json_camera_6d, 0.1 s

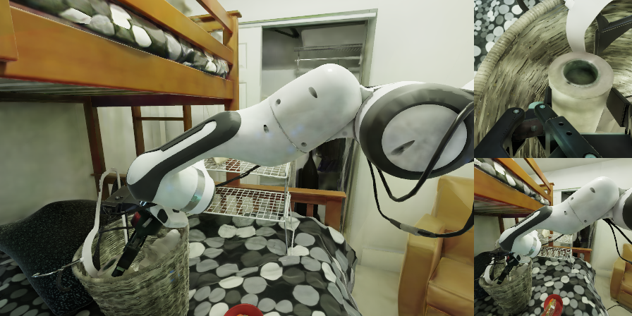R -289 270 573, -52 85 2, -18 -13 97, 60. Camera 590, 0 -98 -22
{"arm": {"position": [-0.289, 0.270, 0.573], "rotation": [-0.835, -0.501, -0.227, -0.184, -0.134, 0.974], "gripper": 0.060}}

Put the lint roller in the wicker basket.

{"arm": {"position": [-0.286, 0.270, 0.573], "rotation": [-0.839, -0.496, -0.223, -0.181, -0.132, 0.975], "gripper": 0.019}}
